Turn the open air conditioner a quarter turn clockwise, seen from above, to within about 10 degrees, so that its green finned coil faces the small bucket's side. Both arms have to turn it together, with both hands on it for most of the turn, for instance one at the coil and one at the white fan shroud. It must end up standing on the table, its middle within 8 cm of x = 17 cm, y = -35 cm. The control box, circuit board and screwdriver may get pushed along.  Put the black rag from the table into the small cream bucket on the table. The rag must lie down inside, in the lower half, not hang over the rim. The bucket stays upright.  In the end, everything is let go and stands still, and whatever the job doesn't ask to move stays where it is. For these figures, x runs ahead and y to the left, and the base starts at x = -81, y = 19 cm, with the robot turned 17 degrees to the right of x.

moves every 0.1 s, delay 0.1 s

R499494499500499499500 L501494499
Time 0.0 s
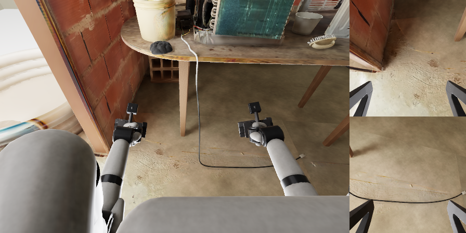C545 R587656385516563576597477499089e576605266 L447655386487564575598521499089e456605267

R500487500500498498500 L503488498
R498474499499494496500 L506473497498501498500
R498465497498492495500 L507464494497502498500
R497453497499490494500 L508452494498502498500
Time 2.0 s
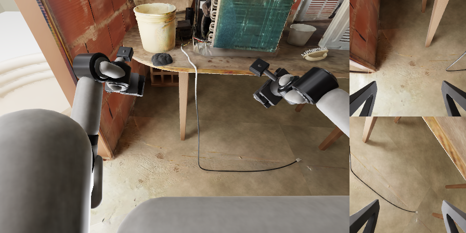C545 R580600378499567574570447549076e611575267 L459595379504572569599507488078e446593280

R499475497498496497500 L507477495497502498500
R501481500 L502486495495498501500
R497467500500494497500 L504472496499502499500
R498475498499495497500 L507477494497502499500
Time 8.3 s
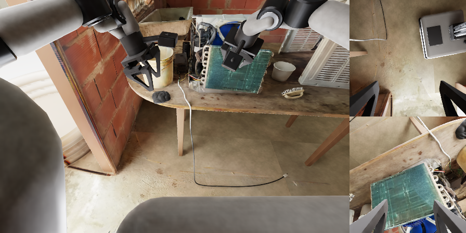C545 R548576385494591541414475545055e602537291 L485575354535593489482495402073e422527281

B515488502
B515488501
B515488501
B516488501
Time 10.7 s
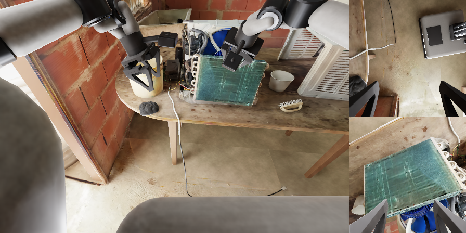C545 R548576385494591541414475545055e602537291 L485575354535593489482495402073e422527281

B516488502
B516488501
B516488501
B515488501
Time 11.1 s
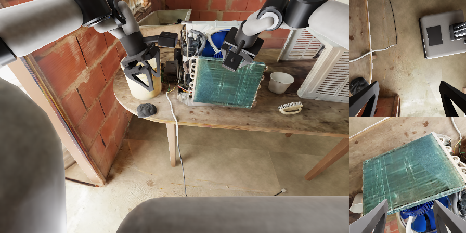C545 R548576385494591541414475545055e602537291 L485575354535593489482495402073e422527281

B515488501
B515488502
B515489502
B515489501
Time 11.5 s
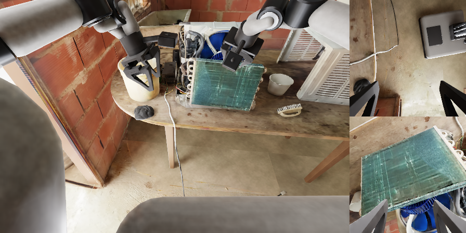C545 R548576385494591541414475545055e602537291 L485575354535593489482495402073e422527281

B515489501
B515488502
B515488502
B515488501
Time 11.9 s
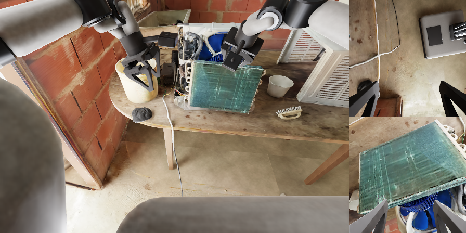C545 R548576385494591541414475545055e602537291 L485575354535593489482495402073e422527281

B515488501
B515488501
B515488502
B515488502
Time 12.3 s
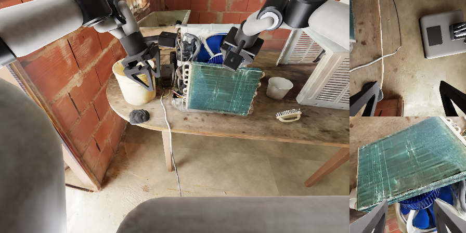C545 R548576385494591541414475545055e602537291 L485575354535593489482495402073e422527281

B515488501
B515489501
B515489501
B515489501
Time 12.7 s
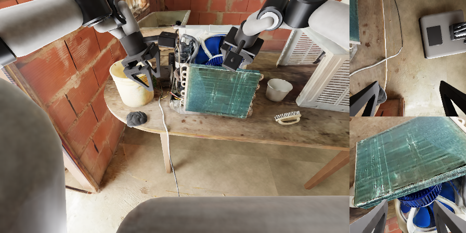C545 R548576385494591541414475545055e602537291 L485575354535593489482495402073e422527281

B515488502
B515488502
B515488501
B516488501
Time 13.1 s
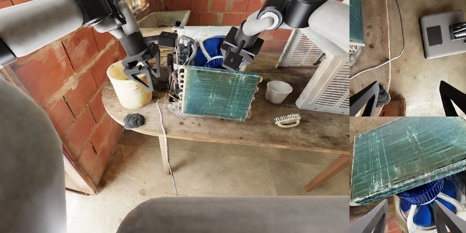C545 R548576385494591541414475545055e602537291 L485575354535593489482495402073e422527281

B516488501
B516488502
B515488502
B515488501
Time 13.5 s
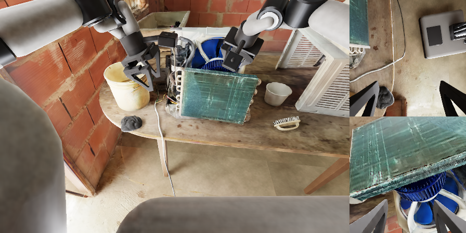C545 R548576385494591541414475545055e602537291 L485575354536593489482495402073e422527281

B515488501
B515489501
B515489502
B515489502
